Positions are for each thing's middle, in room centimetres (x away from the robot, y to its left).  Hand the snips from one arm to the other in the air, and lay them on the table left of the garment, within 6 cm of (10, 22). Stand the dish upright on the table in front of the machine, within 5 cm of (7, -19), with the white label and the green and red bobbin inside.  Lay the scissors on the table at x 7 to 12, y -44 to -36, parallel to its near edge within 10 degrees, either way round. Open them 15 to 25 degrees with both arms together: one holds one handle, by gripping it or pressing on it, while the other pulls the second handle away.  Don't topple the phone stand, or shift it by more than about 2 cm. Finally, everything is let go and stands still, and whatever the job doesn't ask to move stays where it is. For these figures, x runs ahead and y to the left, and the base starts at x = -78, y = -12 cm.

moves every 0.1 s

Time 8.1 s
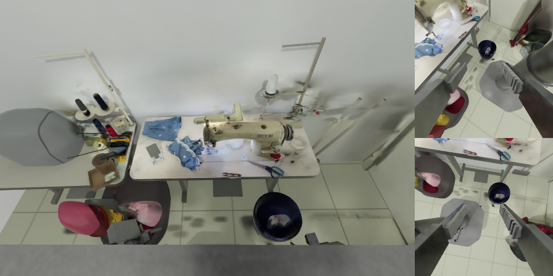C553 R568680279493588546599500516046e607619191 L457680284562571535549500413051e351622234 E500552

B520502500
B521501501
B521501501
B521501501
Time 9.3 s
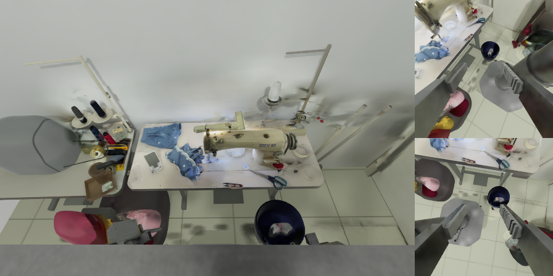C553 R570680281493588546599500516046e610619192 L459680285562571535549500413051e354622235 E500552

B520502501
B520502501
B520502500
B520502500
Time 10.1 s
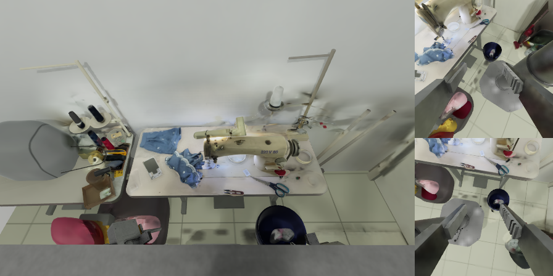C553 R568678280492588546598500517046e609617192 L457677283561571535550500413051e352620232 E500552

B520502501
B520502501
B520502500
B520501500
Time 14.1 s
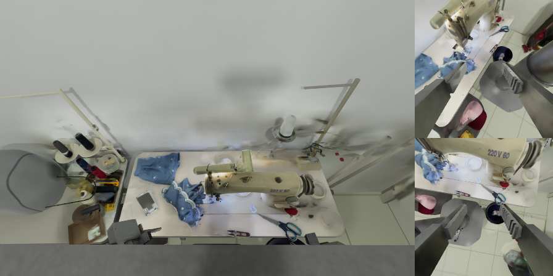C552 R568680280493588546599500516046e607618192 L457679285562571534549500413051e352622236 E500552

B520501500
B520501500
B520501501
B520502501
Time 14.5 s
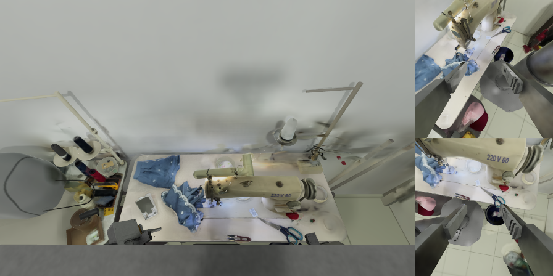C553 R567680281492588546599500517046e607619193 L456679285561571535549500413051e351622234 E500552

B520502501
B520502500
B520502500
B520501501
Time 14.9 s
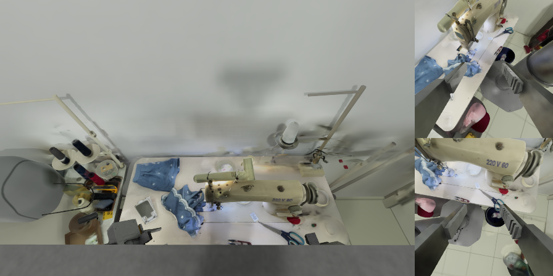C553 R570683282492588546599500517046e611622194 L460683285561571535550500413051e355625234 E500552

B520501501
B520501500
B520501500
B520502501
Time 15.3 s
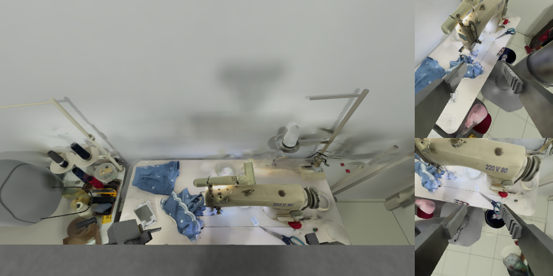C553 R567680279493588546599500516046e607619190 L456679283562571535549500413051e351622233 E500552

B515502500
B510502500
B506501500
hold
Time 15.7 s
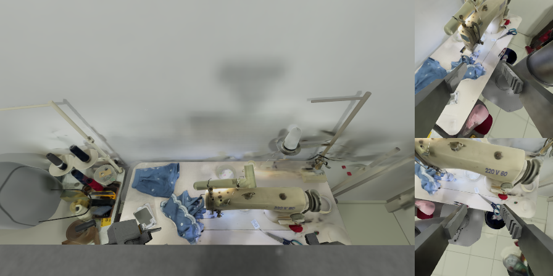C554 R568681278493588546599500516046e608620189 L457681282562571535549500413051e351623232 E500552

hold
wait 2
R500507500e501506499 L500507500e500506500
R500514500e501513499 L500514500e500513500
R500517500e501518500 L499518500e500518500
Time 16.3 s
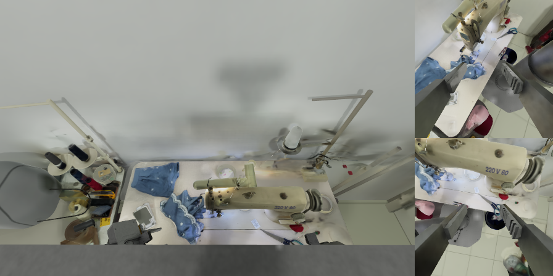C553 R565682278493588546599500516046e605621189 L455682282562571534549500413051e349624232 E500552

R500517500e501518500 L500518500e500518500
R500518500e500517499 L500518500e500518500
R500518500e500517499 L500517500e500518500
R500518500e501518500 L500518500e500518500
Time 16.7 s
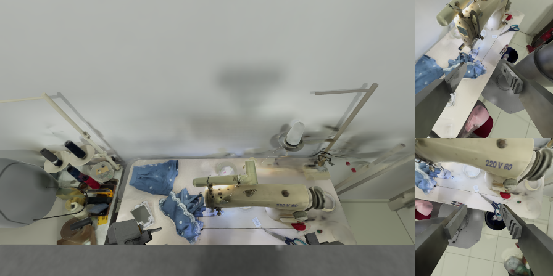C553 R566681280492588546598500517046e607620192 L455681284562571535550500413051e350623233 E500552

R500518500e501518500 L500518500e500518500
R500518500e500518500 L500518500e500518500
R500518500e500518500 L500518500e500518500
R500518500e500518500 L500518500e500518500
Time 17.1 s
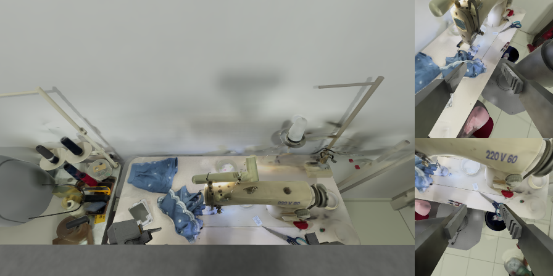C553 R567681278492588546599500517046e608620190 L456681282562571535550500413051e351623231 E500552

R500518500e500518500 L500518500e500518500
R500518500e500518500 L500518500e500518499
R500518500e500518500 L499518500e500518499
R500518500e500518500 L500518499e500518500
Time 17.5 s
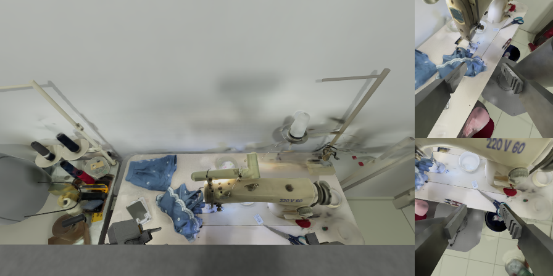C553 R571681280491588546598500518046e613620192 L460681282561571536551500414051e356623230 E500552

R500518500e500518500 L500518500e500518500
R500518500e500518500 L500517500e500518500
R500518500e500518500 L500518500e500518500
R500518500e500518500 L500518500e500518500
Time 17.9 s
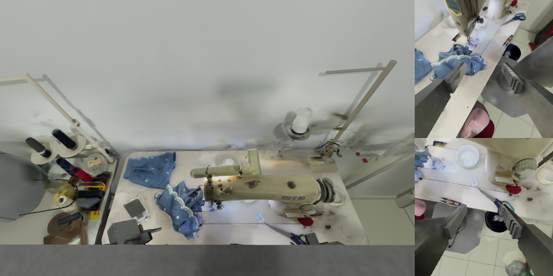C553 R567682277492588546599500516046e607620189 L456681282562571534549500413051e351624232 E500552

R500518500e500518500 L500518500e500517500
R500517500e500518500 L499518500e500517500
R500517501e500518500 L499518500e500518499
R500518500e500518500 L500518500e501518500
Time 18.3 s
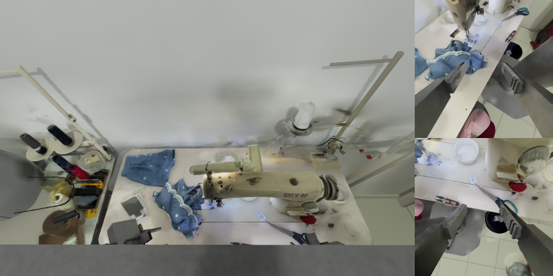C553 R568683277492588546599500517046e608622189 L457683281562571535549500413051e352625231 E500552

R500518500e501517500 L500517500e501518500
R500518501e501518501 L500517500e500518500
R500518500e500518500 L500518500e500518500
R499518500e500518500 L500518500e500518500
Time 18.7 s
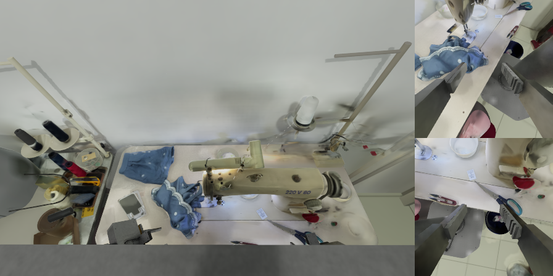C552 R566678280492588546599500517046e606617192 L455678285562571535549500413051e350620234 E500552

R499518500e500518500 L500518500e500518500
R500517500e500517500 L500518500e500518500
R500518500e501518500 L500518500e500518500
R500512500e501512500 L500512500e500512500
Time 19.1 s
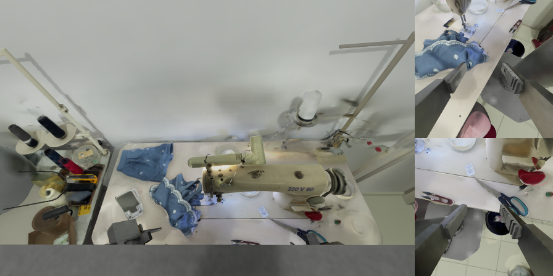C553 R564681276493588546599500515046e603619188 L454681282562571534548500412051e348623233 E500552

R500506501e500506500 L500506500e500506500
R500503501e500503500 L500503500e500504500
R500503500e500504499 L500503500e500504500
R500503500e500505499 L500503500e500505500
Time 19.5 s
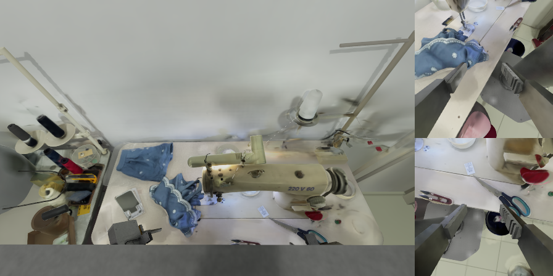C553 R564681277493588546599500515046e603619188 L454681282562571534548500412051e348623233 E500552

R500502500e499506499 L500502500e500506500
R500503500e500505500 L499504500e500505500
R500503500e500504500 L499503500e500504500
R500503500e500504500 L500503500e500505500
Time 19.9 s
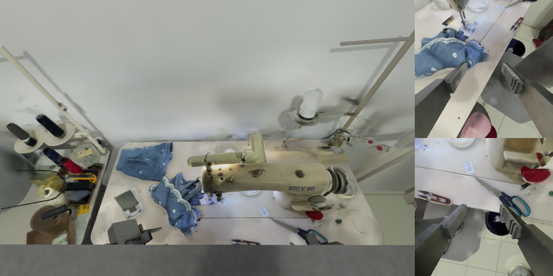C553 R562681280492588546599500517046e603619192 L452680284562570535549500413051e347622233 E500552

R500503500e500505500 L500503500e500506501
R500504500e500505500 L500504500e500505500
R500503500e500504500 L500503500e500504500
R500503500e499505500 L500503500e500505500
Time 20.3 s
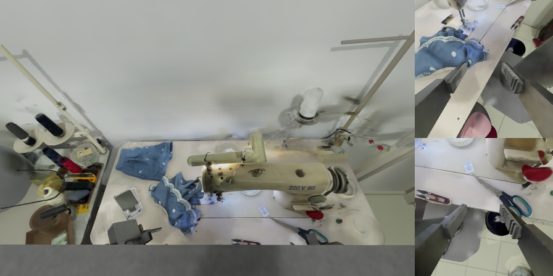C553 R562681280492588546599500517046e603619192 L452680284562571535549500413051e347622233 E500552

R500503500e499506499 L500503500e500506500
R500504500e500504500 L500504500e500505500
R500503500e500503500 L500503499e500503500
R500503500e500504500 L500502499e500504500
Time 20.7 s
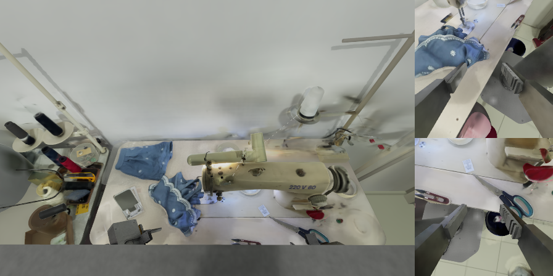C553 R567679279492588546599500517046e608618190 L457679283562571534549500413051e351621233 E500552

R500501501e499504500 L500501500e500504500
Re499504500 Le500504501
Re499504500 Le499504501
Re500504499 Le500504500
Re499504499 Le500504500
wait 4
R494505500502493501500
R488508501503486502500
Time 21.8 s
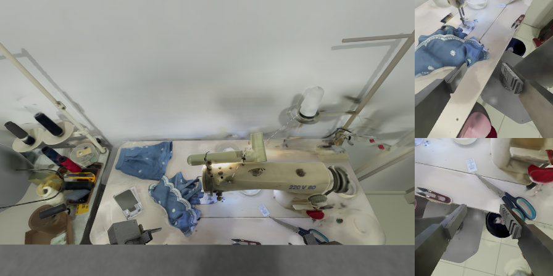C553 R566681279488587547597501523046e612618192 L457679283562571534549500413051e351621233 E500552

R481511501504477503500
R475512502506469504500
R476511501506467504500
R477510502506467504500e556505558
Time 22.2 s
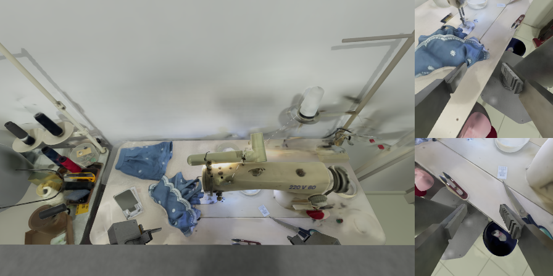C553 R555685279462582543576502564045e629619204 L457679283562571534549500413051e351621233 E500552

R476511501504468504500e552502570
R476512503504467504500
R477515504504467504500
R474518503504468505500
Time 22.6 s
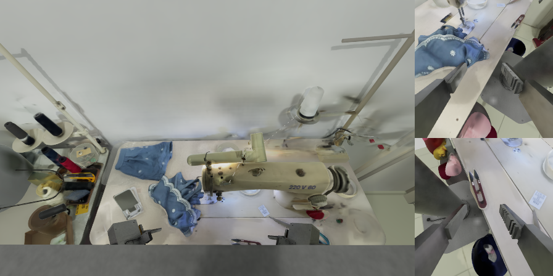C553 R544690279441577524541502591045e644619232 L457679283562571534549500413051e351621233 E500552

R480517505503475504500
R485515506503482502500e494488563
R492507505502491501500
R499501502
